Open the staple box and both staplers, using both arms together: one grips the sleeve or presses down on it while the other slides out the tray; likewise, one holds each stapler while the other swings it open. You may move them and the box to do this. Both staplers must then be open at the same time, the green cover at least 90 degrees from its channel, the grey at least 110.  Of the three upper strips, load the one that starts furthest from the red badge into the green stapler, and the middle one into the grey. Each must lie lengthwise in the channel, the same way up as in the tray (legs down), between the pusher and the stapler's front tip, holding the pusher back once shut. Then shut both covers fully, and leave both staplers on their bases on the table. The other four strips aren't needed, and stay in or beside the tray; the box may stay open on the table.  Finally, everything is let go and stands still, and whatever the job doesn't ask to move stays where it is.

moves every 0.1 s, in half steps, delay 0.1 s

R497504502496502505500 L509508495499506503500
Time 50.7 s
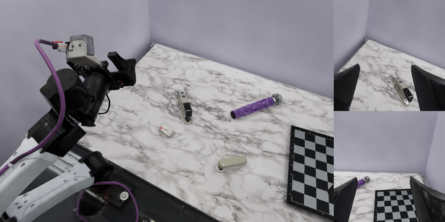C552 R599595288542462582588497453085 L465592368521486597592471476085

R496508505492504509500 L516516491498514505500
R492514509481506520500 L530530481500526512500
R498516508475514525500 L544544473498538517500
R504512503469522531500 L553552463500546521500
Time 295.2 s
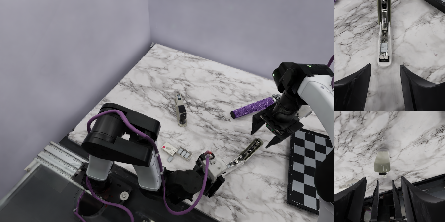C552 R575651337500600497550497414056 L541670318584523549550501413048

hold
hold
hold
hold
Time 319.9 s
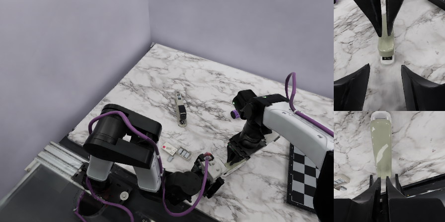C552 R551662324501600496550496413008 L541670318584523549550502413051

R507470501
R506478499
R506484499
R504488503
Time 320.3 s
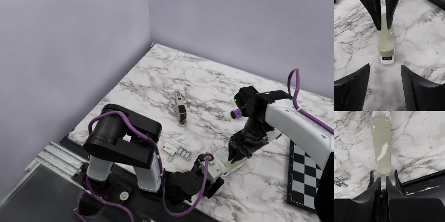C552 R551660323501600496550496414008 L541670318584523549550502413051

R500494504
hold
R499504503
R498504501
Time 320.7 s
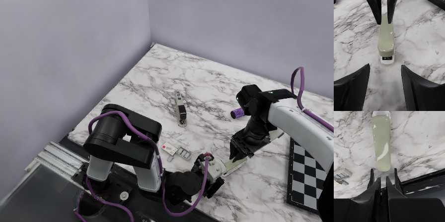C552 R552658323500600498550498414008 L541670318584523549550502413051

R498504501
R498504501
R498504501
R498504501
R498504501
R498504501
R498504501
R507488496505494497500 L499486498
R515472489510490494500 L498472497500500496500
R531454478518482487540 L495468496499500498500
R547442465525476479540 L492464493
R561448454524470473537 L489472497502500503500
R571460451523466467510 L487484498501500506500
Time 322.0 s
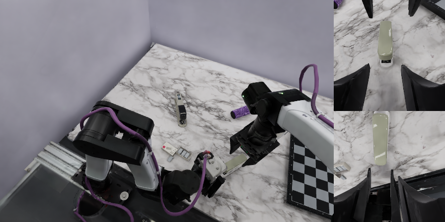C552 R556649320504599509558505419049 L540665317585520549550500413051

R569482456514468464506 L484472504499498503500
R570498461508468466500 L481454511496496497500
R559504474506474469500 L470442519492494498500
R549506481504480475500 L460440527490492499500
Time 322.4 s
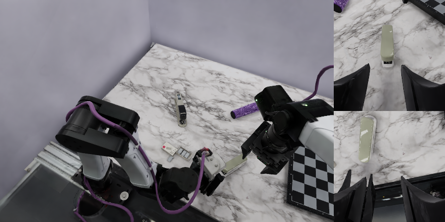C552 R563645313514597518570503429055 L539658318585519549550498413051

R536506491503488480500 L446456535489490509500
R524506498502492487500 L436476545489490518500
R519508501501496490500 L426498551490488526500
R516510500500498491500 L424516548491490533500
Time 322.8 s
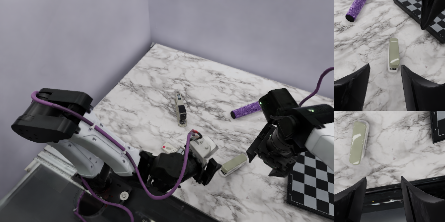C552 R566645312518596521574501433055 L532646323583518553555491417051

R515510498500500491500 L436530534492494534500
R515510498499500494500 L443544525494498538500
R511510499 L452546520493498536500
R507506501 L458536519493498532500
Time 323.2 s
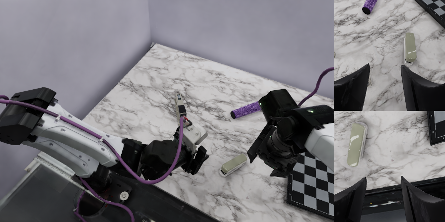C552 R568646312520596520575498433055 L522649329577531556559497420051

L468522516493498525500
L476512511492500518500
L488502507493500513500
L491492505493500508500
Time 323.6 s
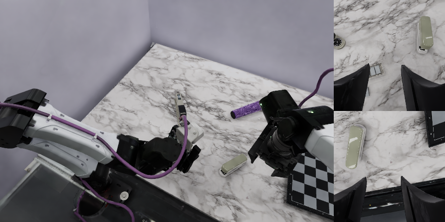C552 R568646312521596521575498433055 L518653332573539556560502420051

L494486506494500506500
L495480507493498504500
L494480510493498504500
L498480505494498501500
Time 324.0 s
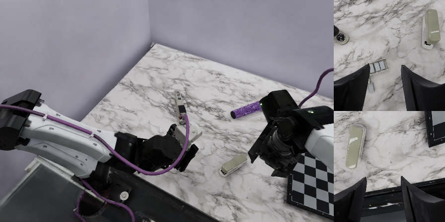C552 R568646312521596521575498433055 L515653333570543557561504421051

L501482502
L504482500
L508482498
L509480500
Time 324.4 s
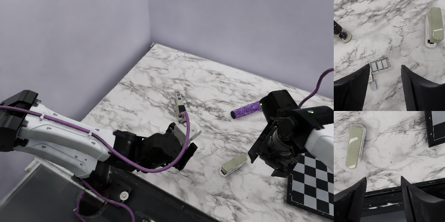C552 R568646312521596521575498433055 L515653333570544557561505421051

L509480500495500496500
L509480500
L506488499
L502496499
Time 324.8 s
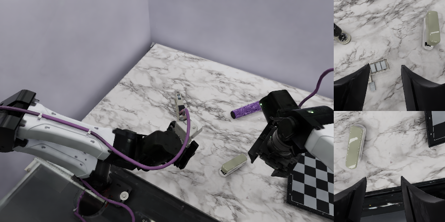C552 R568646312521596521575498433055 L516650333571544556561502421051

hold
hold
hold
hold
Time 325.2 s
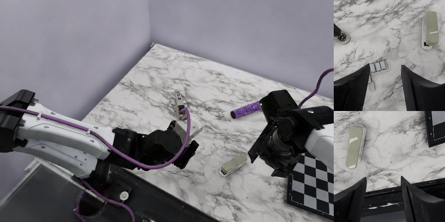C552 R568646312521596521575498433055 L516651333570544556561502421051

hold
hold
hold
hold
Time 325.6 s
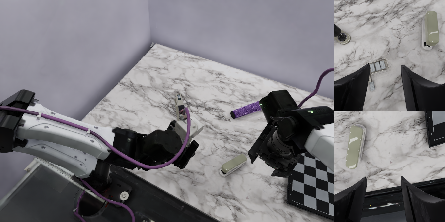C552 R568646312521596521575498433055 L516651333570544556561502421051

hold
hold
hold
hold
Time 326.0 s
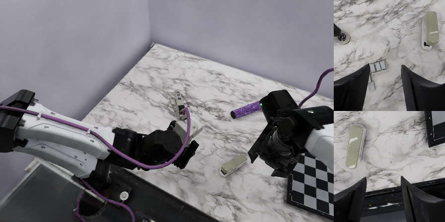C552 R568646312521596521575498433055 L516651333570544556561502421051

hold
hold
hold
hold
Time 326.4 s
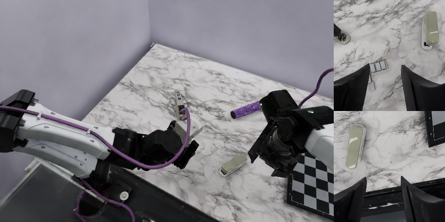C552 R568646312521596521575498433055 L516651333570544556561502421051

done
